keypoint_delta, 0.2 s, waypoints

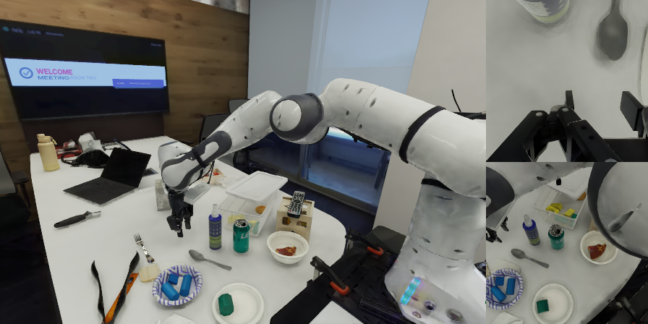R -214 553 774, 12 99 -5, -32 -1 -95, 52. Camera 637, 1 33 94, 100 -2 0

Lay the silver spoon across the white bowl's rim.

R514496486495501500496502508
